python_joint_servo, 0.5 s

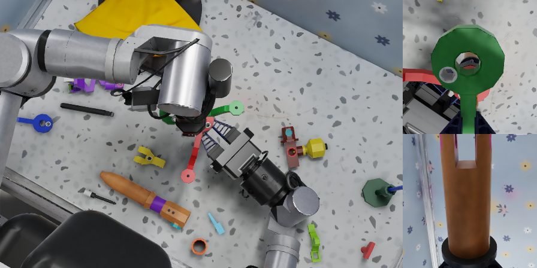R joints -26 -19 17 -59 -128 66 -24, 401 18 172, 26 96 0, -96 26 0, 22. L joints -102 41 -70 -86 98 91 -98, 391 24 290, 0 1 -100, 89 46 1, 12. Camera 191 -101 1317, 16 9 -98, 48 -87 0
right.servo_j([-0.460, -0.331, 0.292, -1.026, -2.229, 1.160, -0.419])
right.gripper.move(0.022)
left.servo_j([-1.776, 0.721, -1.214, -1.498, 1.709, 1.592, -1.702])
left.gripper.move(0.012)

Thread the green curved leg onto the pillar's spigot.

right.gripper.move(0.000)
left.servo_j([-1.833, 0.592, -1.261, -1.368, 1.711, 1.560, -1.904])
left.gripper.move(0.000)
